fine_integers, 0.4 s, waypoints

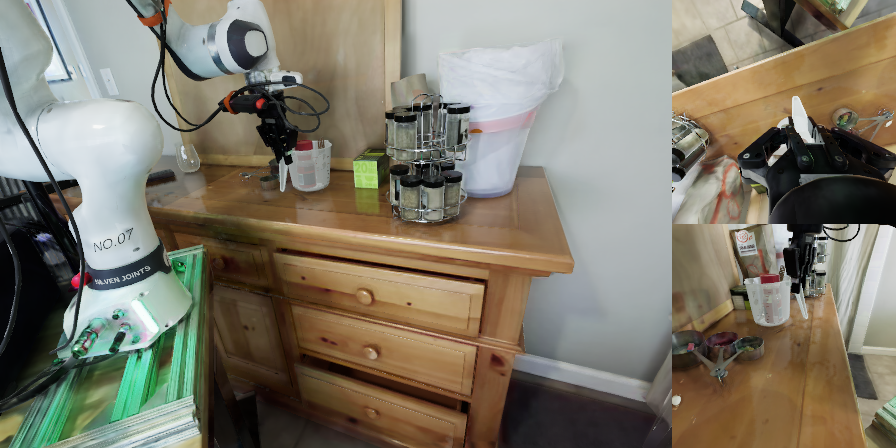R 340 254 123, 8 6 -99, -51 86 1, 28. Camera 217 -590 350, 25 85 -46, 94 -32 -10
33974,25353,12251,-7973,29398,582,2846

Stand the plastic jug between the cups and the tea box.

35357,25355,11141,-7847,29002,549,0
